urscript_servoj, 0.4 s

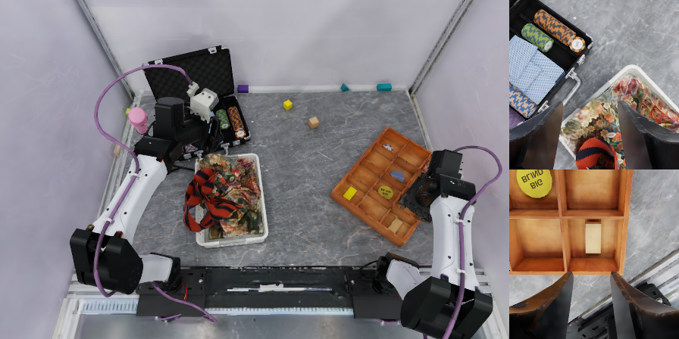R joints -21 58 50 -60 8 20, 177 -383 138, 30 -27 -91, -66 -75 0, 36. L joints -12 76 67 -24 19 12, 369 179 248, 71 -49 -52, -57 -82 0, 53. Camera -155 38 960, 49 3 -87, 1 -100 -2
servoj([-0.3583, 1.0051, 0.8690, -1.0427, 0.1460, 0.3482]) # right
rq_move(144) # right
servoj([-0.2060, 1.3256, 1.1692, -0.4184, 0.3342, 0.2129]) # left
rq_move(95) # left

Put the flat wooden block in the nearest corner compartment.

servoj([-0.3577, 1.0099, 0.8983, -1.0752, 0.1471, 0.3483]) # right
rq_move(147) # right
